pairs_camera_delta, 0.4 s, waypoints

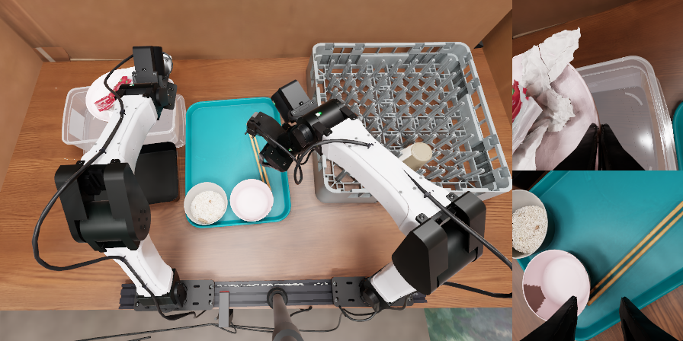R 27 -33 683, -43 24 87, 50 -74 45, 30. L -283 -219 760, -34 -30 89, 92 12 38, 5. Camera 792, -1 -33 -95

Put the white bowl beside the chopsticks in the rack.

R: position x=-23 y=+22 z=+28 rotation rx=+1.1 ry=-6.8 rz=-10.0 grip=+1 | L: position x=-11 y=-11 z=-14 rotation rx=+2.3 ry=-1.3 rz=-1.7 grip=-5
